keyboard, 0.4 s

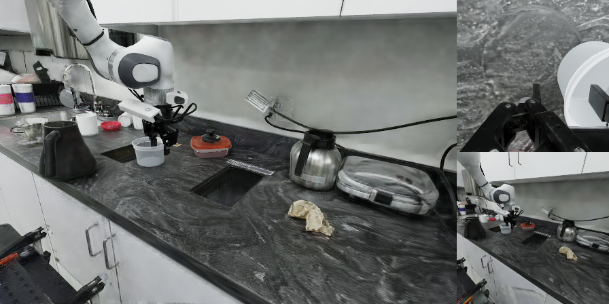R -213 285 729, -6 99 14, -85 -12 51, 56. Camera 348, 2 36 93, 100 -7 0

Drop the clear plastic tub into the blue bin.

> w2 x46
